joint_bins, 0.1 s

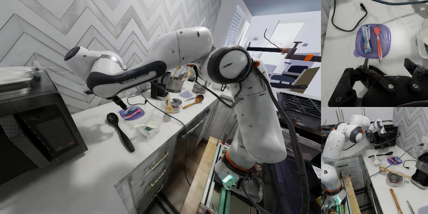R joints 7 31 27 -77 -42 93 -44, 657 190 141, 11 -50 -86, -98 8 -17, 87. Camera 160 493 480, 48 -70 -53, -80 -59 6

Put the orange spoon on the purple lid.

128 128 128 128 128 128 128 254
